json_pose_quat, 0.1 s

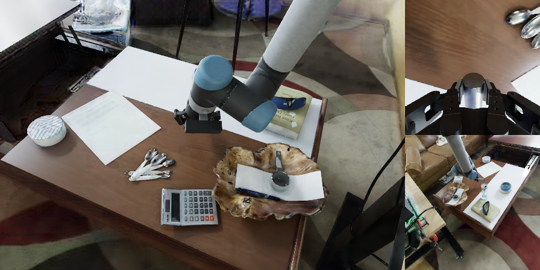R 677 166 75, 32 -16 -93, 73 67 13, 30. Camera 337 610 691, 37 -53 -76, -81 -59 3
{"arm": {"position": [0.677, 0.166, 0.075], "rotation": [0.181, 0.404, 0.897, -0.010], "gripper": 0.030}}

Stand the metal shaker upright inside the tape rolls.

{"arm": {"position": [0.719, 0.127, 0.080], "rotation": [0.121, 0.541, 0.825, 0.108], "gripper": 0.000}}
